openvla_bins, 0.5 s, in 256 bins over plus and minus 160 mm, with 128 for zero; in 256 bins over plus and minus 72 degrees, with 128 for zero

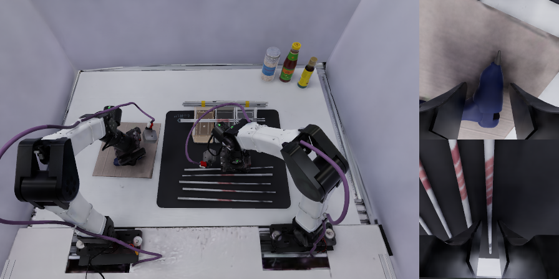R 124 102 899, 3 49 87, -2 -87 49, 19. L -288 63 926, 35 37 86, 34 81 -48, 53. Camera 857, -2 -48 -88

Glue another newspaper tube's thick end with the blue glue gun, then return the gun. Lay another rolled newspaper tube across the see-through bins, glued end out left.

128 126 125 128 128 128 10 128 127 128 128 128 128 156
